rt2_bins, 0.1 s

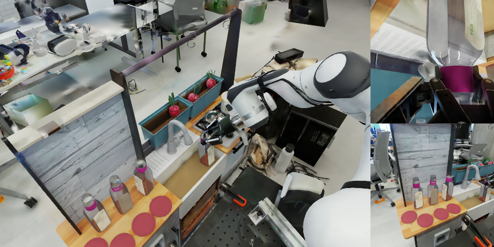R 581 -293 89, 54 54 -65, -66 74 7, 40. Camera 153 295 919, 48 -52 -71, -74 -68 0

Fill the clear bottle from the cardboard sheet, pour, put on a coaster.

0 128 128 128 128 128 128 254
